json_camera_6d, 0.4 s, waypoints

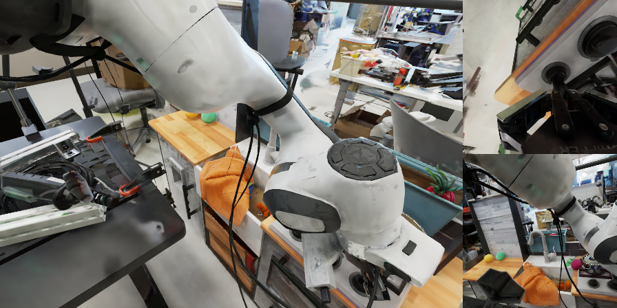R 277 250 466, 38 72 58, 12 -66 74, 8. Camera 633, 1 -80 -60
{"arm": {"position": [0.277, 0.250, 0.466], "rotation": [-0.918, 0.211, 0.335, 0.119, -0.660, 0.742], "gripper": 0.008}}

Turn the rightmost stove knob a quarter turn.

{"arm": {"position": [0.275, 0.249, 0.467], "rotation": [-0.903, 0.427, 0.042, -0.250, -0.603, 0.758], "gripper": 0.008}}
